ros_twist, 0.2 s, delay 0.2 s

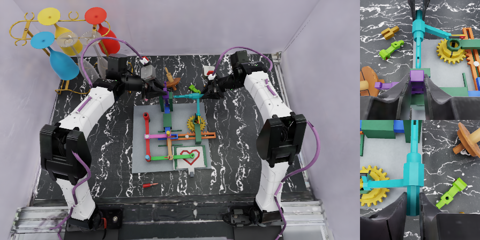R 466 -118 128, 0 86 -51, 100 2 5, 16. L 461 39 175, 4 -97 -23, -100 -4 -2, 16. Camera 73 -3 839, 37 -2 -93, -2 -100 1

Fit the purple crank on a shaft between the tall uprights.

right_twist: {linear: {x: -0.001, y: 0.001, z: 0.000}, angular: {x: 0.00, y: 0.00, z: 0.00}}
right_gripper: {position: 0.000}
left_twist: {linear: {x: -0.003, y: -0.003, z: 0.002}, angular: {x: 0.00, y: 0.00, z: 0.00}}
left_gripper: {position: 0.000}
